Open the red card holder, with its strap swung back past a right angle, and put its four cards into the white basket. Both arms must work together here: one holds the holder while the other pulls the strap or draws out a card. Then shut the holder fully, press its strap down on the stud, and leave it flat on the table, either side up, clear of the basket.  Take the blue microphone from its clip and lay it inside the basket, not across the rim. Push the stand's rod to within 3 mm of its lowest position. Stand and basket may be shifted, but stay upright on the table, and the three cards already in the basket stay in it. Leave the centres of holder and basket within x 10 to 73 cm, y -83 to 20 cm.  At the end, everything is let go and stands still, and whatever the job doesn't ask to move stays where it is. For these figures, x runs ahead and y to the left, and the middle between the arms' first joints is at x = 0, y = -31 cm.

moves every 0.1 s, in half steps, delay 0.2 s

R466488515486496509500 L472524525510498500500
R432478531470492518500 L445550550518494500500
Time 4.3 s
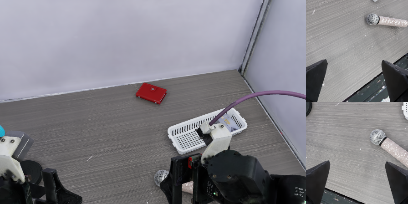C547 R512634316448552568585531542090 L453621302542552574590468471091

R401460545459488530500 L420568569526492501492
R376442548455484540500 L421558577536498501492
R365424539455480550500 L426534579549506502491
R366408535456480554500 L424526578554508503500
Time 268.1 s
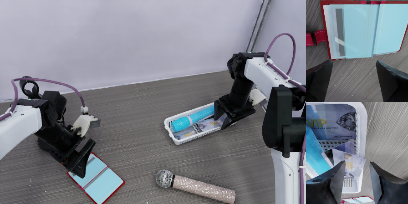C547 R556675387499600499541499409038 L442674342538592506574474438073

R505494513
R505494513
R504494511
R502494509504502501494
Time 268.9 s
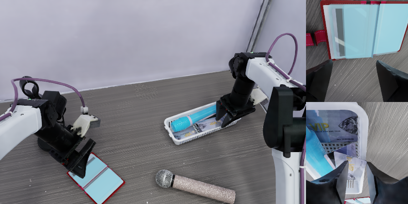C547 R557675388499600500540501408028 L442674342538592506574474438073

R498496502
R498500500
R499502496
R499506496
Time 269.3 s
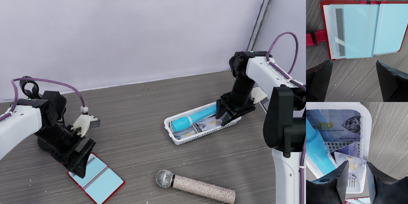C547 R557674389499600502540502408028 L442674342538592506574474438073

R499506496
R499508496498500500494
R498508498498500500494
R498508498498500500491
R498510498498500500494
R498510498498500500491
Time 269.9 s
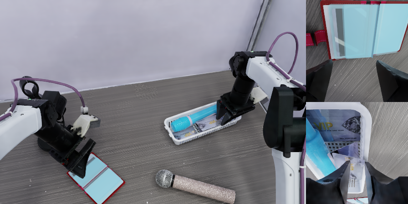C547 R557674389499600502540502408022 L442674342538592506574474438073

R498510498498500500494
R498510498498500500492
R498510498498500500495
R498508498498500500494
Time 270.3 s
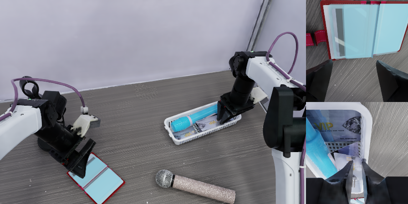C547 R557675389499600502540502408012 L442674342538592506574474438073

R498506498
R500504498
R500504498
hold
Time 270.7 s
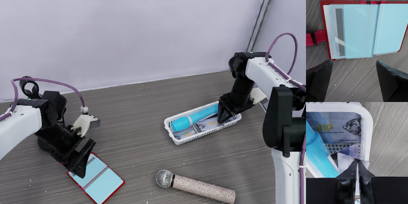C547 R557675389499600502540502408002 L442674342538592506574474438073

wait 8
R500506498500500500496
R500512498
R500512502
R497514504
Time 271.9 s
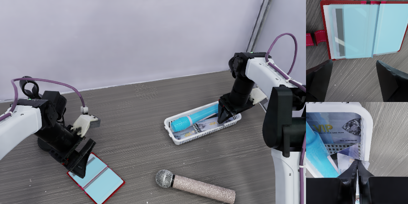C547 R557676389499600501540502408000 L442674342538592506574474438073

R496516507
R496516511
R495516515
R492518519
R492518519
R492518521
R492518517
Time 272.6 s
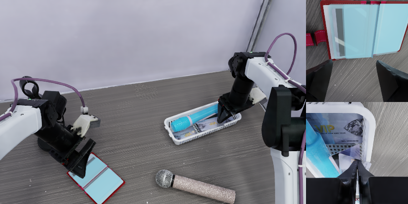C547 R557676390498600501540502408000 L442674342538592506574474438073

R493518513
R494516509
R496516509
R496516507
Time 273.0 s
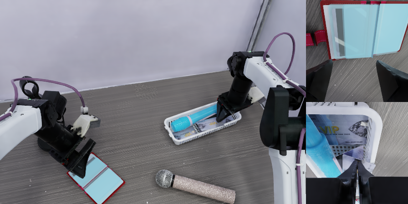C547 R556676391498600502540502409000 L442674342538592506574474438073

R496516507
R496516507
R496516507
R497500505
R498486502
R498478500498502500514
R501470496500502500508
R501470496500502498517
R502472490500500498509
R502472490502500498523
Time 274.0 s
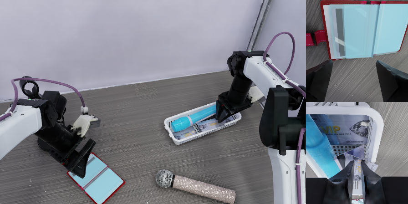C547 R556676392498600501540502408009 L442674342538592506574474438073

R504472489502500498515
R505474485502500498522
R506476483500500498513
R506482483500500498509
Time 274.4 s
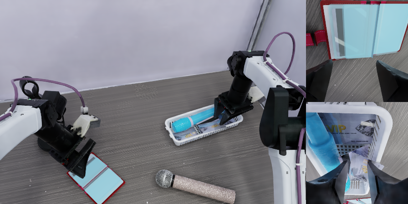C547 R556676392498600501540502408032 L442674342538592506574474438073

R505486487
R505492487
R502496488
R503496486
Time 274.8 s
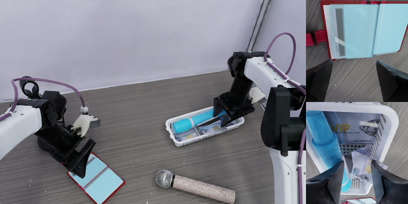C547 R556676391498600502540503408043 L442674342538592506574474438073

R503496486
R505496485
R505496485
R505496485
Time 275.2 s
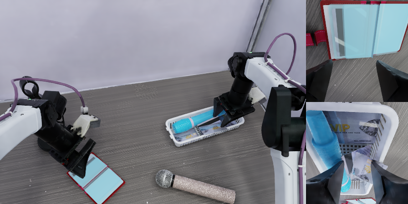C547 R556676391498600503540503408043 L442674342538592506574474438073

R503496484
R503496484
R503496484
R502488488
R502480490
R501470494
R500462498
R500452502
R499444506
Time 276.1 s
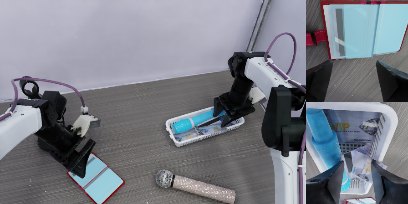C547 R556675390498600501540502408043 L442674342538592506574474438073

R499434504
R500432502
R499446496
R499462494
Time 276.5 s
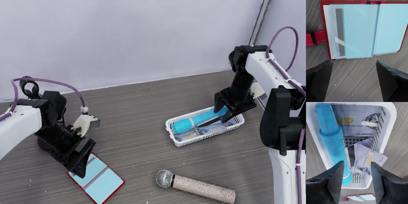C547 R556670392498600502540502408043 L442674342538592506574474438073

R500476492
R499478496
R498478500
R498480502
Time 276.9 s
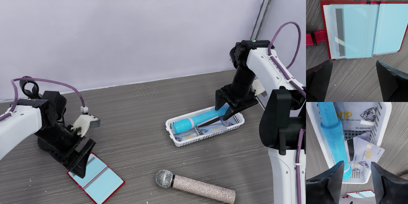C547 R556667391498600500540501408043 L442674342538592506574474438073

R497484504
R498488502
R499490504
R502494502
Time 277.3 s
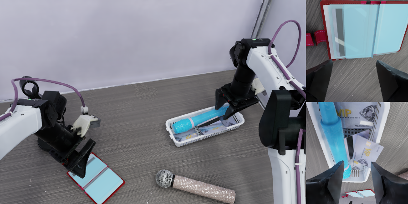C547 R556665391499600501540501408043 L442674342538592506574474438073

R502496502
R500496502
R500496502
R502496502
R502496500
R500496500
R500496500
R500496500
R500496498
R500496498
R500496500
R500496498
R500496498
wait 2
R502500490519502506496
R504502480536504512500
R505500477556504518492
R503484513577506522494
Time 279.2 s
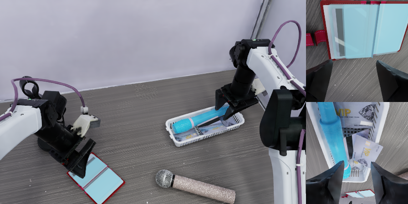C547 R556667387499600500540501408041 L442674342538592506574474438073

R504488540587506522491
R501500543585506524494
R498508538581504523491
R497500534583504525494
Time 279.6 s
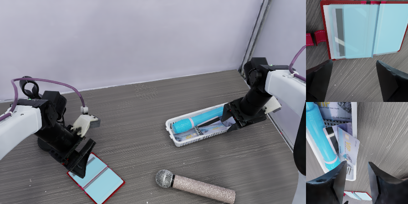C547 R558666377493596525536526410032 L442674342538592506574474438073

R499488535585504524491
R499478533587502524495
R499470533587502522491
R500468531589502523494
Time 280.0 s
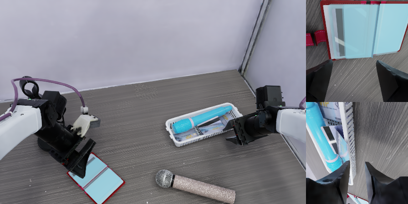C547 R559671373487584553528554421022 L442674342538592506574474438073

R498466528582500519493
R498462528576500518500
R498464538563498511500
R496480540547496508500
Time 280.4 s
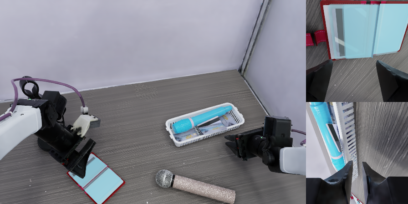C547 R559674371483563575519577439014 L442674342538592506574474438073

R495490536532494505500
R493494531522494503500
R494492521516494501500
R495494515514494501500
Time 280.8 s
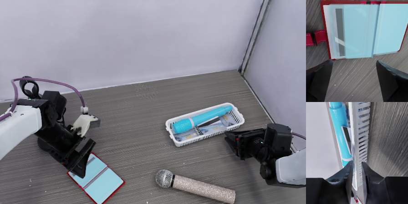C547 R559673375481549585516587454013 L442674342538592506574474438073

R495494513512494500500
R494494511510494500500
R494498509508494502500
R494498509508496502500
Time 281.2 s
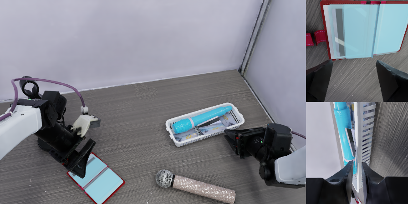C547 R559673376481546587516589456013 L442674342538592506574474438073

R496498507508496502500
R498494508508498500500
R499488506506498499500
R501490504
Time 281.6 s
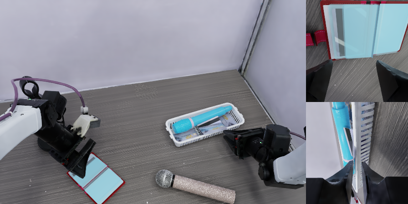C547 R559674377480545587516589457013 L442674342538592506574474438073

R502496502
hold
hold
hold
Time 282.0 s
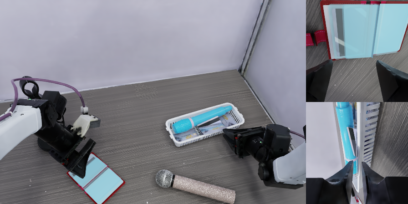C547 R558673377479543588516590459013 L442674342538592506574474438073

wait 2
R501500506
R500502510
R497504514
R497510516
R495516515
R493520515
R494516509
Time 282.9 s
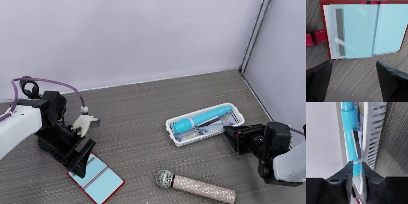C547 R559671379479542588516591461013 L442674342538592506574474438073

R495512505
R495508503
R493508503
R493508503
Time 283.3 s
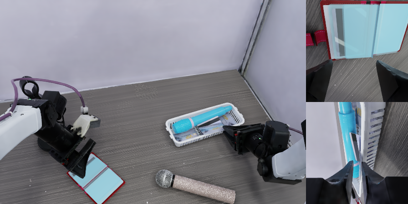C547 R559673380479543588516590460013 L442674342538592506574474438073

R495508503
R498506502
hold
hold
hold
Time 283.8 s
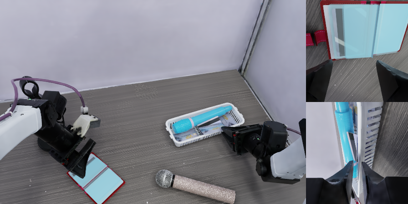C547 R558674380479544587516590459013 L442674342538592506574474438073

hold
hold
hold
hold
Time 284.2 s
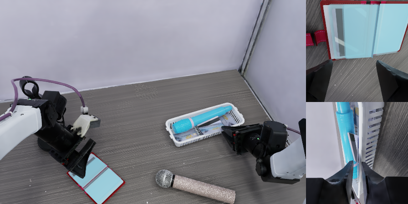C547 R558674381479543588516590459013 L442674342538592506574474438073

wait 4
R500500500500500500493
R500500500500500500493
hold
hold
hold
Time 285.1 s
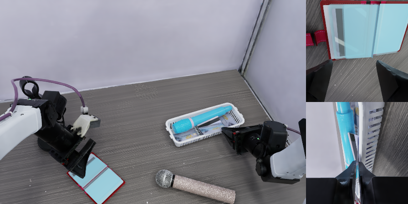C547 R558674381479543588516590459002 L442674342538592506574474438073

hold
R500500500500500500496
hold
hold
hold
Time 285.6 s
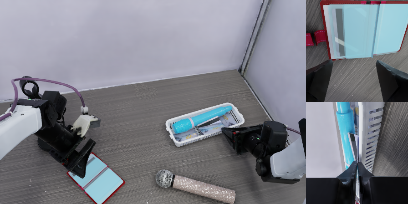C547 R558674381479543588516590459000 L442674342538592506574474438073

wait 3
R500490498
R501480496
R499466496
R499452494498498500500
R489448496490496500500
R477452495480494498500
R461472492466490497500
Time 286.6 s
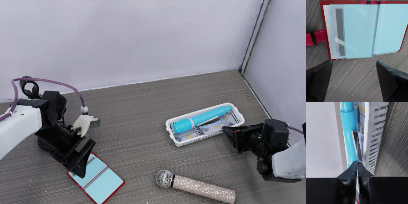C547 R558670381479543588516590459000 L442674342538592506574474438073

R448490483452488494500
R446508476442490492500
R447518469437492489500
R453524462439496487500
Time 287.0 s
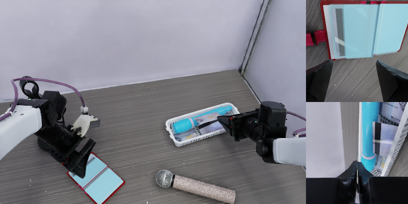C547 R551661384475551582519586453000 L442674342538592506574474438073

R462528459446498487500
R472536459450502487500
R490542461459504489500
R495542464463506490500
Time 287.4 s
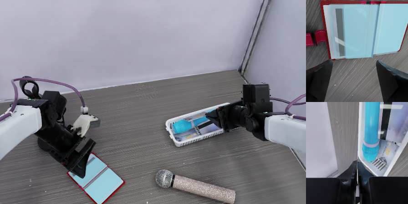C547 R541659384473567570526575439000 L442674342538592506574474438073

R498534469469506492500
R492524478473504492500
R490518481477502493500
R490518480477502493500
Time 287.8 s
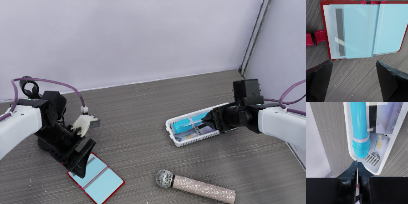C547 R539662381476576561528565429000 L442674342538592506574474438073

R492518478475504491500
R494518478479504492500
R500518480483504494500
R508518479485504495500
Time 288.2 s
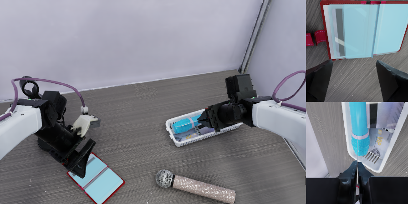C547 R536662381478580556530560426000 L442674342538592506574474438073

R512518482487504495500
R512516484489502496500
R509512488491502496500
R508510489490502498500
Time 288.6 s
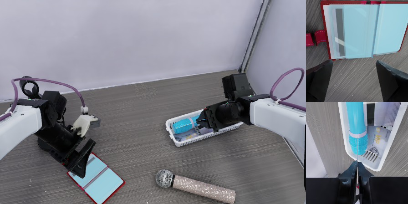C547 R535663380479582554530558424000 L442674342538592506574474438073

R506506493494502499500
R503504495
hold
hold
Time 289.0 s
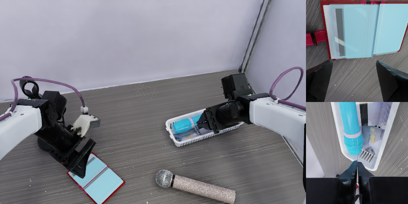C547 R536664379480584551530554422000 L442674342538592506574474438073

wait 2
R496520501
R492540500
R491554502
R492566498
R492556500
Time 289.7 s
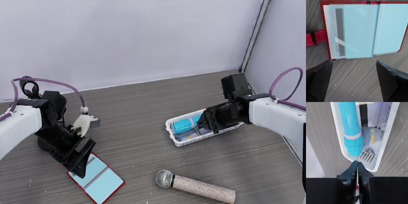C547 R536665379481584551529554421000 L442674342538592506574474438073

R491542504
R492524507504500501514
R495518503504500501506
R496514497502500500507
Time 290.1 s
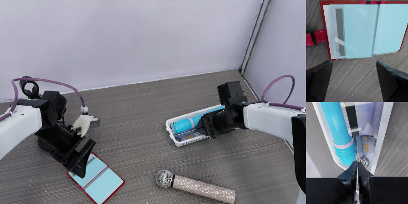C547 R535672380481585550529553421001 L442674342538592506574474438073

R497514493
R499492487
R499470485
R486450470502494500500
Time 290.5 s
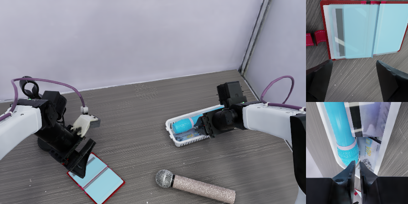C547 R535672381481584551529555421006 L442674342538592506574474438073

R472430459506490501500
R435432437515480505500
R407454415521472506500
R391490394523466509500
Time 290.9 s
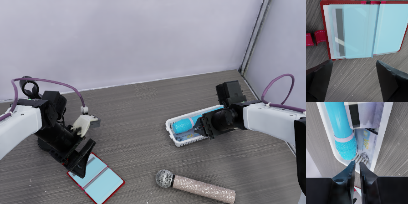C547 R532668377479584551531555422006 L442674342538592506574474438073

R383506394525464509500
R382498408530466512500 L500504500
R380484420536466516500 L500508500
R377476423539468518500 L502514500
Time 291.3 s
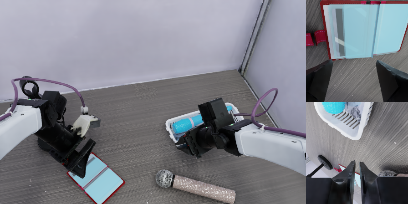C547 R515669359468580550544560433006 L442674342538592506574474438073

R377476423539468518500 L502520500
R377476423539468520500 L502528500
R379476424537470520500 L504534501
R383486433535472518493 L504538503
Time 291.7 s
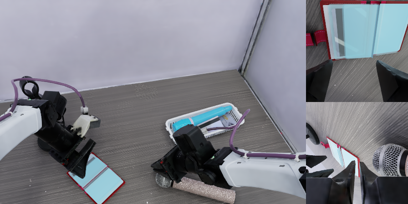C547 R496671342453572551554569452006 L442674342538592506574473438073

R390502440530472512493 L505540503
R408520469524478503500 L505536503
R422526494521480496500 L505530503
R428524524520482490500 L505524503
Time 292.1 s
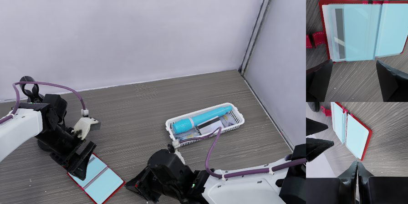C547 R478672328440563549557577472000 L442677342538592506574474438073

R426518544521482486500 L504522501
R445504538518486492500 L504522501
R470496524515490495500 L504522499
R494494509509494496500 L504520499
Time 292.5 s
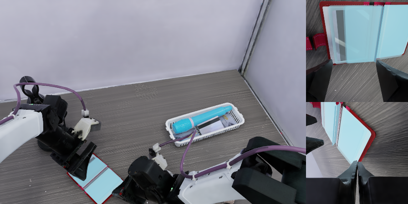C547 R468680329440565547564574480000 L442678342538592507574474438073

R496492507509496498500 L502514498
R496490507506496499500 L502504500
R496490507506496499500 L500500502
R494490507506498499500
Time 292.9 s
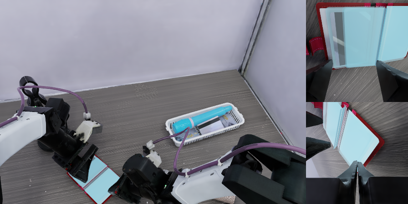C547 R467680330440565547566573484000 L442680342538592506574473438073

R493490505
R493490505
R495492503
R500496502
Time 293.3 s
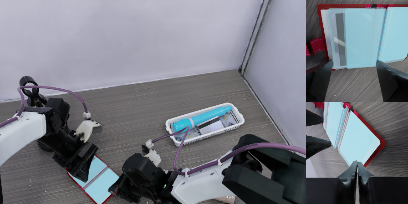C547 R466680330440564548567573486000 L442680342538592506574474438073

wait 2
R500514500
R500528500
R500536498
R503544496498500500500
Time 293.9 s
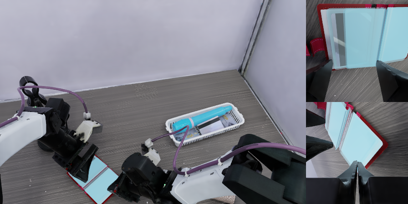C547 R466680331440564549567573487000 L442681342538592506574474438073

R512546492495500495500 L498498500500502500495
R520546490494500491500 L500498500500502500495
R528552485493500486500 L500498500500502500495
R535564479490498481500
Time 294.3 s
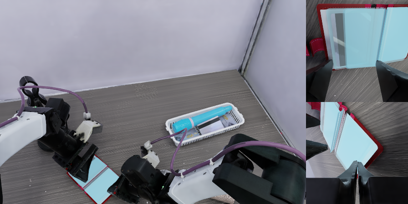C547 R466683331440564549567573487000 L442681342538592506574474438071

R542576476488498477500
R549586471485498472500
R556596467484498468500 L502498498
R563606464481498463500 L506500499
R565608464481498463500 L515500499502506500500
R567610465481498461500 L524502495502508500500
R565610462481498461500 L530502492500510500500
